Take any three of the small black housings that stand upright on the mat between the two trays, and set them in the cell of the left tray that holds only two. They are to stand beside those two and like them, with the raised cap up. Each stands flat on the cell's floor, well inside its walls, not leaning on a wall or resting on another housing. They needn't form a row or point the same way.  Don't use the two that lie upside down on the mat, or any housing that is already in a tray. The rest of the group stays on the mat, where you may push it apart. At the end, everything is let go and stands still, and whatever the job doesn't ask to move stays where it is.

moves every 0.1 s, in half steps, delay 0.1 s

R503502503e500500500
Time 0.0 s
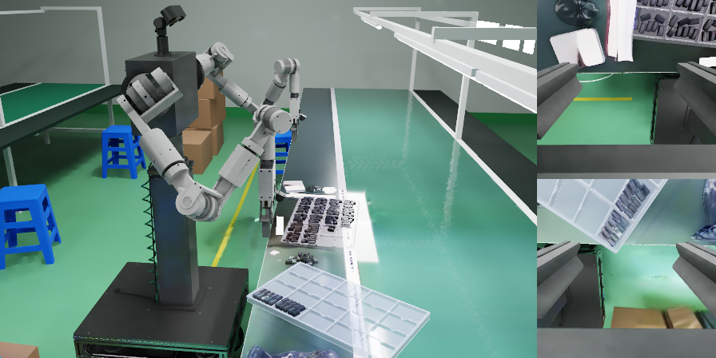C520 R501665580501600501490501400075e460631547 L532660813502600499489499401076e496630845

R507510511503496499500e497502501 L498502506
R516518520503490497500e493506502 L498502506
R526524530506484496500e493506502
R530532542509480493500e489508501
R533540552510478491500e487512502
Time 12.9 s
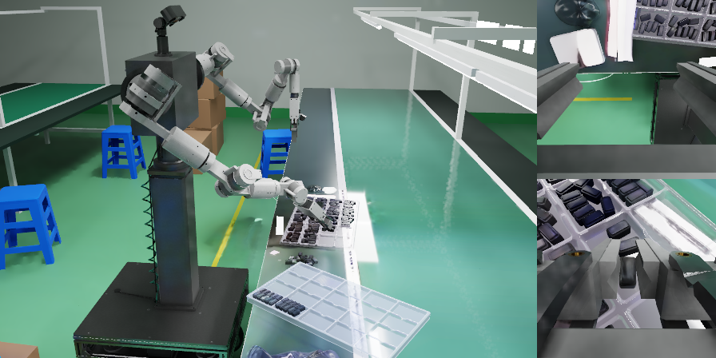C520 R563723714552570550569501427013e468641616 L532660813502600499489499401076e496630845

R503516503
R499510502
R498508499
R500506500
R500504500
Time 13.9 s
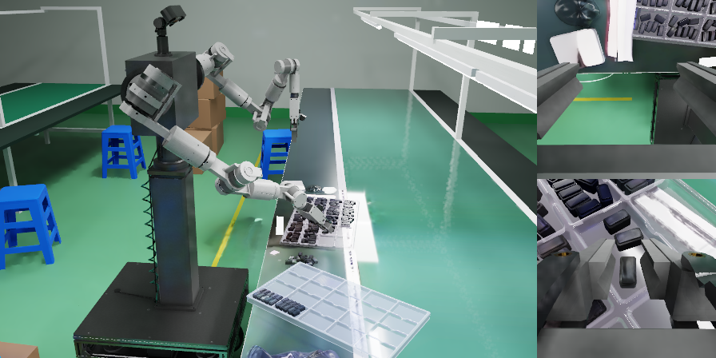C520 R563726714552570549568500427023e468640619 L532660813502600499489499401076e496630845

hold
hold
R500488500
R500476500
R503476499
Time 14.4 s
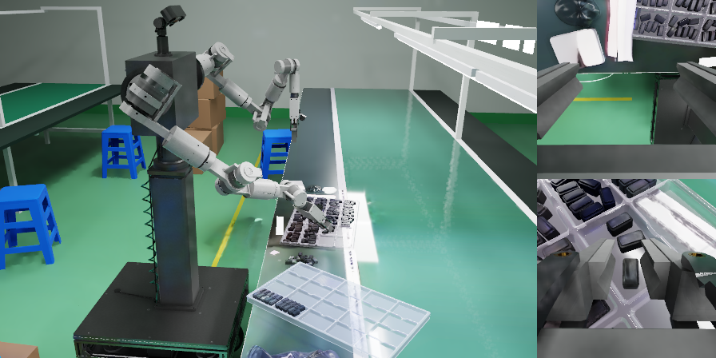C520 R563725715552570549568501427023e469640618 L532660813502600499489499401076e496630845

R501480498501484498505
R500478500500468500505
R501480496501466503500
R502480501502466501500
R502490501503482503500
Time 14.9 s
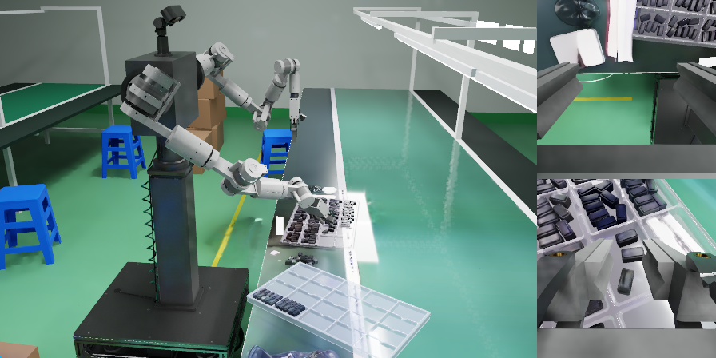C520 R563719715538570561585498448026e474637613 L532660813502600499489499401076e496630845

R502494501
hold
hold
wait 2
R495504490500498500500e498506489
R476512458499492502500e490518454
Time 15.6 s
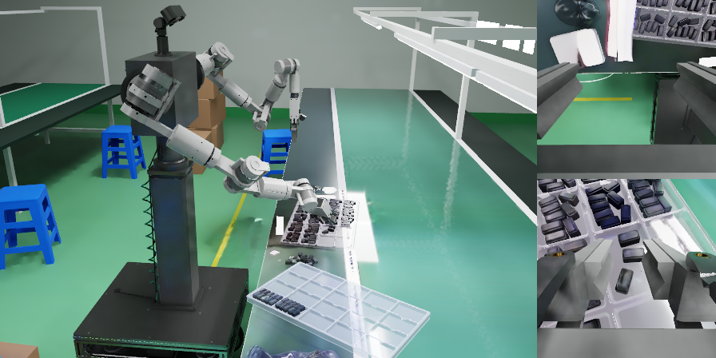C520 R563718714536570562586500449026e475637611 L532660813502600499489499401076e496630845

R455518417501484504500e479530413
R432524377501478504500e465538380
R418514357501474503500e451534360
R405504351500470500500e443524358
R406492368501470498500e442512374
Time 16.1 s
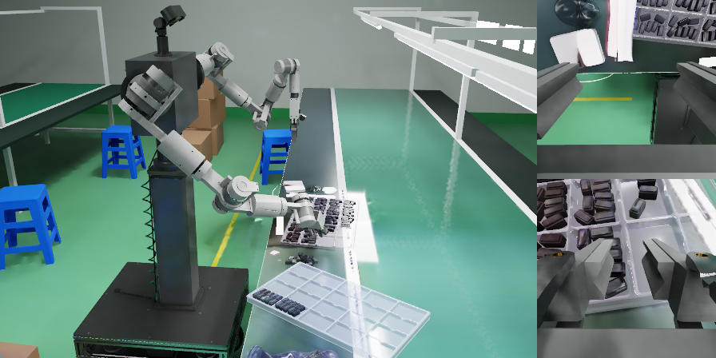C520 R544721684520570569596501471026e467643585 L532660813502600499489499401076e496630845

R418490389499476497500e449504398
R446492429499486497500e465500435
R478496471e486500474
R496498494
hold
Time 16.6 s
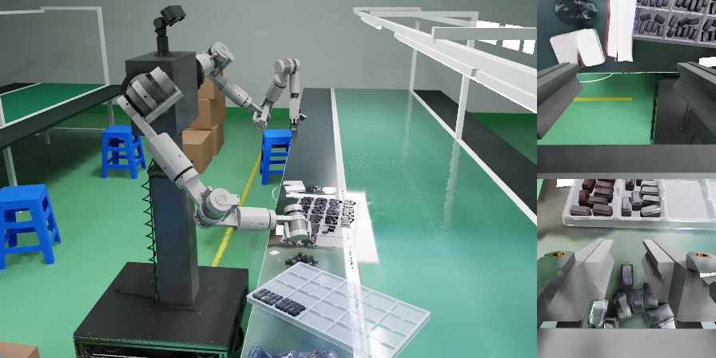C520 R532720668513570570598500482026e458645567 L532660813502600499489499401076e496630845

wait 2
R502512501e500502506
R501534503500502500500e494508517
R499538502e492510516
R497520501e497506509
R500504500
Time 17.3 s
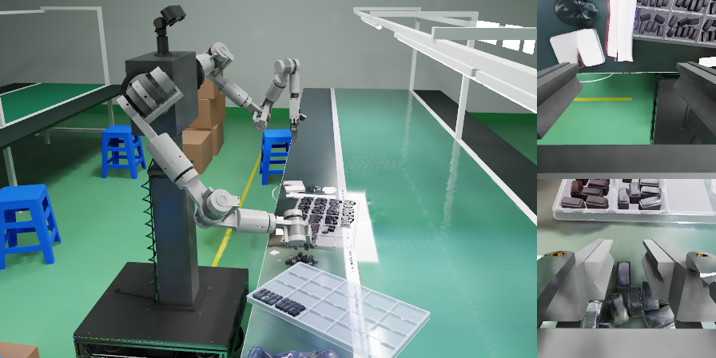C520 R533724669514570570598499481026e457646570 L532660813502600499489499401076e496630845

hold
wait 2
R496506499
R492510497
R494512498
R498514499
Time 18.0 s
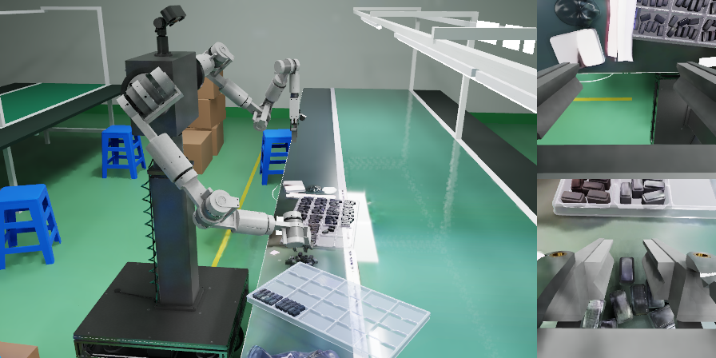C520 R532726668514570570598499482026e457646570 L532660813502600499489499401076e496630845

R500512500
R500508500
R500506500
hold
R500502500500500500495
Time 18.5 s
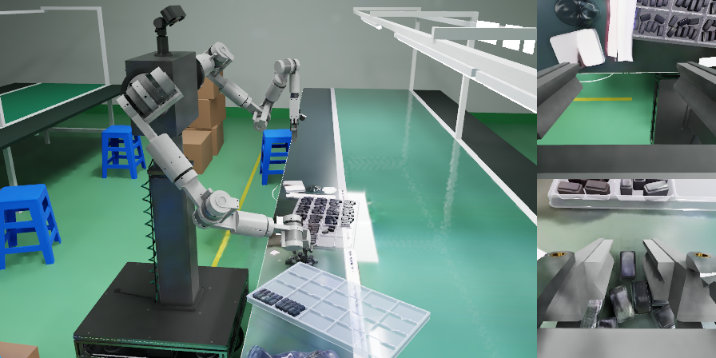C520 R532728668514570570598499481026e456647571 L532660813502600499489499401076e496630845

R500500500500500500495
R500500500500500500495
R500500500500500500495
R500500500500500500495
R500500500500500500495
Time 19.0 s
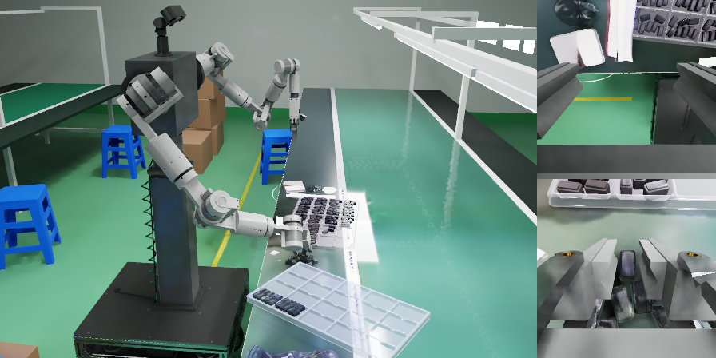C520 R532728668514570570598499481016e456647571 L532660813502600499489499401076e496630845

R500500500500500500495
R500500500500500500495
R500500500500500500495
R500500500500500500495
R500500500500500500495
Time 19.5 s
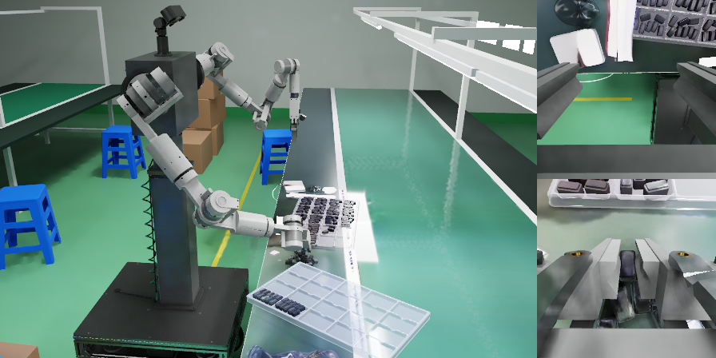C520 R532728668514570570598499481013e456647571 L532660813502600499489499401076e496630845

R500488500500500500508
R500476500
R503476499
R504476501500512500500
R506474506500522500500
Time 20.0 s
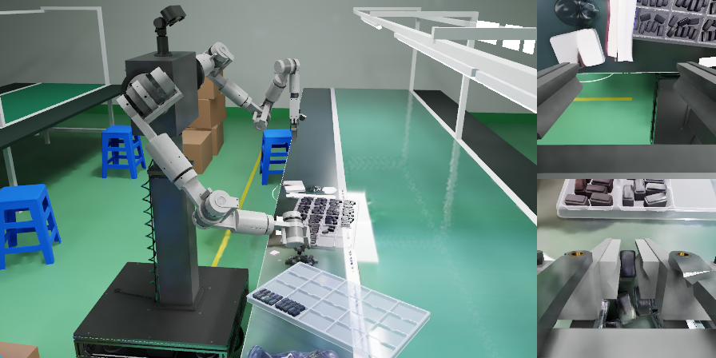C520 R532723670516569571597500477013e455646569 L532660813502600499489499401076e496630845

R504478506499522497500
R510480508499524497500
R513482511500526500500
R513484513500522500500
R506492508499510497500
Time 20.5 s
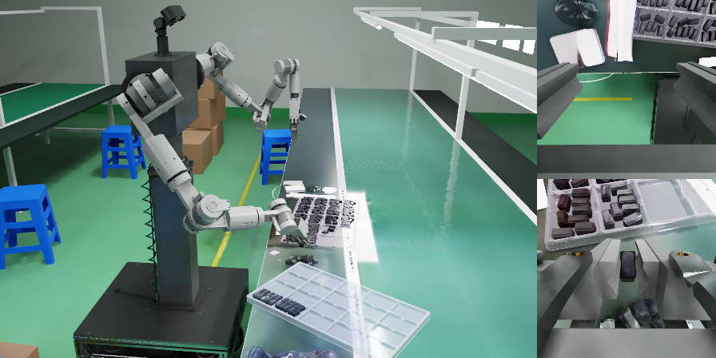C520 R535718672531569565590501456013e450648566 L532660813502600499489499401076e496630845

hold
hold
hold
hold
R510502508500502500500e507500511
R540504533502506501500e527500539
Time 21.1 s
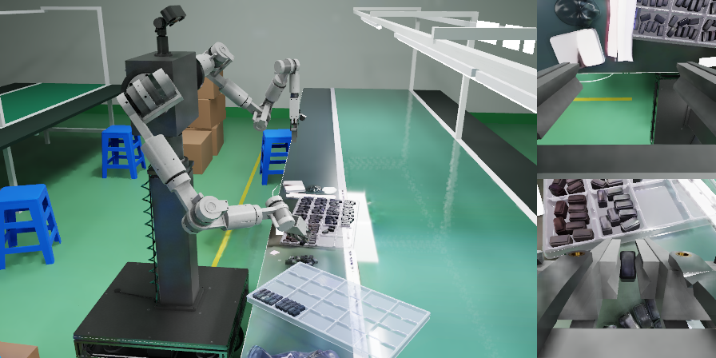C520 R535718672533569564589500454013e452648570 L532660813502600499489499401076e496630845

R571506563504512501500e549498574
R595500592504514501500e566492603
R598496610502514501500e573480625
R592490620502512501500e571468632
R576486617500510500500e563460630
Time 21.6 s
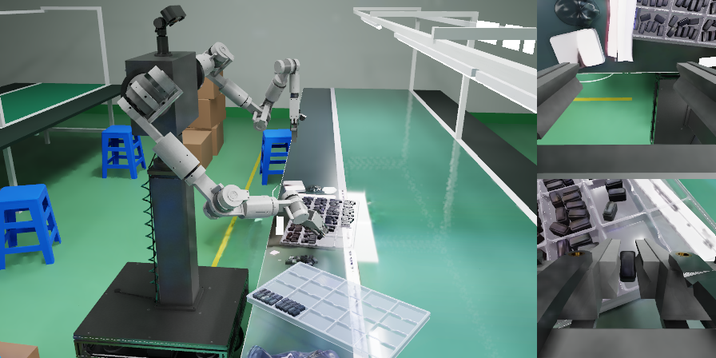C520 R556719692539569561583503444013e463646589 L532660813502600499489499401076e496630845

R559480605499508497500e549456614
R540482581497504497500e535460588
R521488550496502499500e519474555
R510494520e507490522
R503498503
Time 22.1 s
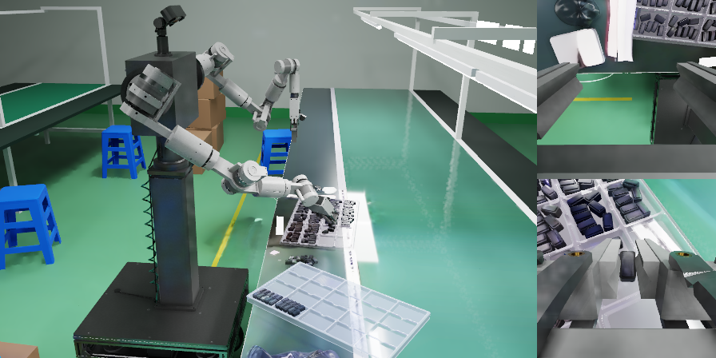C520 R568715713543569558580500440013e474637613 L532660813502600499489499401076e496630845

R500500500
hold
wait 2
R498510499e495504502
R494532498e490506511
R493536496e489506513
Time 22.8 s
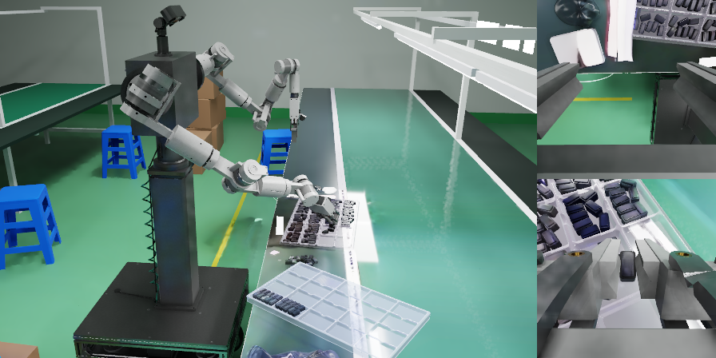C520 R568717712543570557580499440013e474637614 L532660813502600499489499401076e496630845

R496518499e494504506
hold
hold
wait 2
R503504503
R507508504
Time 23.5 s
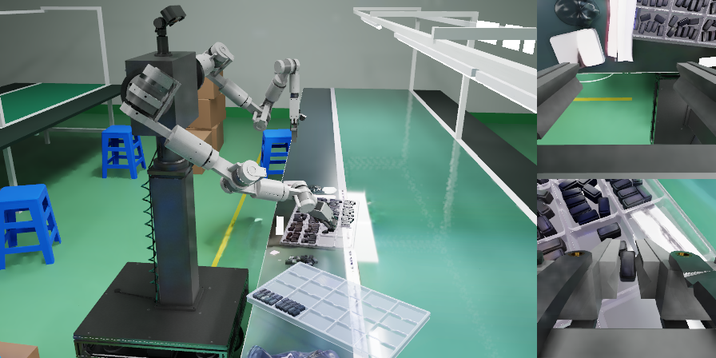C520 R567723711543570557580500440013e473637616 L532660813502600499489499401076e496630845

R505508504
R501506503
R500504500
hold
R500502500500500500514
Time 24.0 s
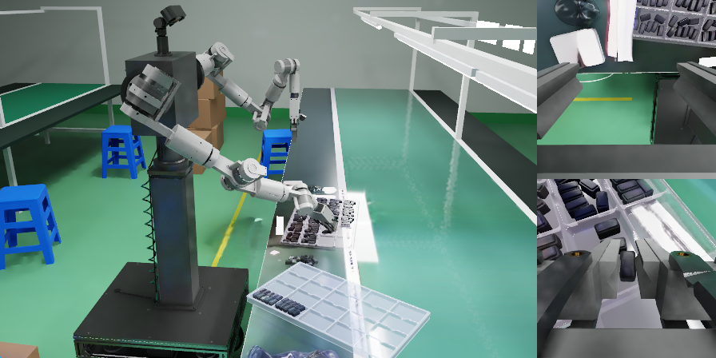C520 R567724712543570557580500440013e473636619 L532660813502600499489499401076e496630845

R500500500500500500513
R499500502500500500510
hold
hold
hold
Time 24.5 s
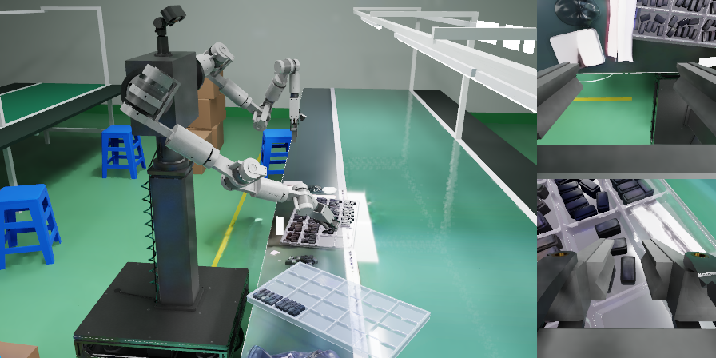C520 R567724712543570557580500440025e473636618 L532660813502600499489499401076e496630845

hold
R500488500
R501476498
R501476496
R501480498500494500500
R500480500500486500500
R500480500500484500500
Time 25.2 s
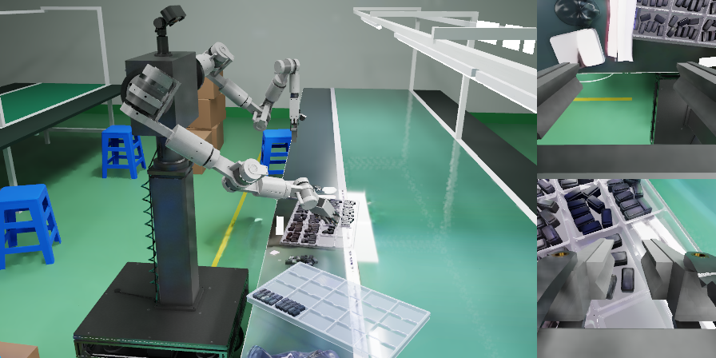C520 R567718712541570559582500443025e474636615 L532660813502600499489499401076e496630845

R503482499500486500500
R500490500502492501500
hold
hold
hold
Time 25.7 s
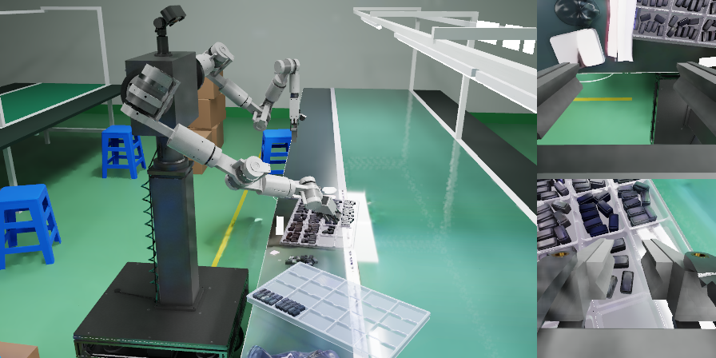C520 R568715712536569562587500450025e476635614 L532660813502600499489499401076e496630845

hold
R501502492e498504493
R499504472502502501500e493514472
R494508445e482528441
R484514416502504501500e472538414
R473516400e460540395
